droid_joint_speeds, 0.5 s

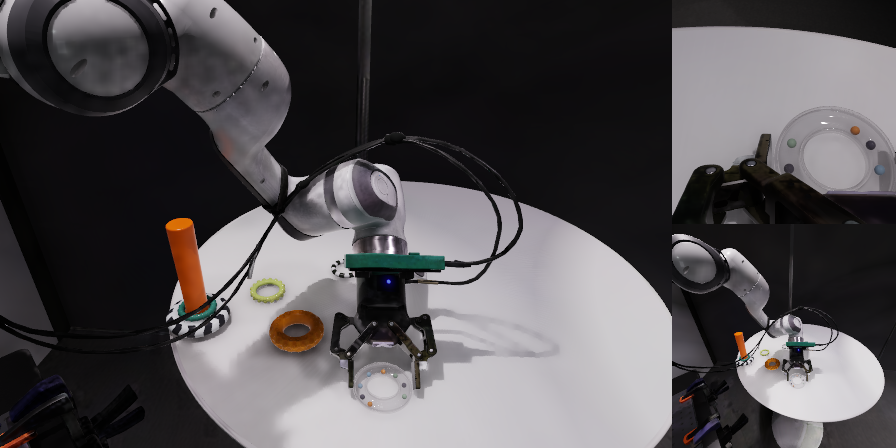R joints -1 57 -6 -81 -33 99 -34, 535 -214 14, -57 -57 -59, -72 69 3, 88. Camera 186 -486 525, 60 63 -49, 72 -69 -1

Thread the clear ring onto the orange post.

[-0.01, 0.00, 0.01, 0.00, -0.01, 0.00, 0.00, 0.00]
